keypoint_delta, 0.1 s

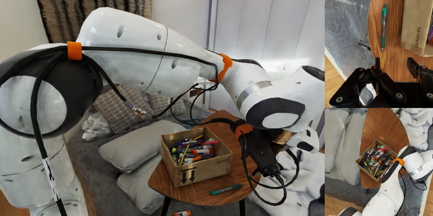R 271 433 428, -11 96 26, -27 -28 92, 50. Camera 566, -1 45 89, 100 3 0

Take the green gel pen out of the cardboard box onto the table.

R506504501490498495495504488
